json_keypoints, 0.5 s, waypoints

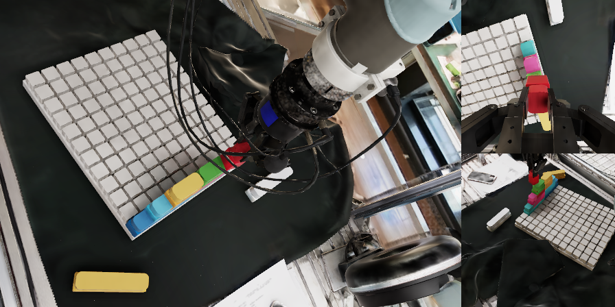R 636 -18 227, 0 0 -100, 100 -3 0, 25. Camera 775 -386 768, -21 52 -83, 40 82 41
{"arm": {"points": [634.9, -17.9, 346.8, 613.0, -17.2, 226.6, 658.0, -18.7, 226.9]}}

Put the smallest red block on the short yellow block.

{"arm": {"points": [644.6, -90.6, 332.0, 635.6, -93.1, 211.9, 655.0, -88.0, 212.0]}}
